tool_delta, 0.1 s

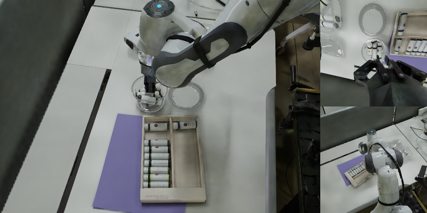R -35 887 709, -8 99 9, 2 10 -100, 22. Camera 996, 0 81 58, 100 0 0

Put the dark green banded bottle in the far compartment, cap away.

R499502523500500500501
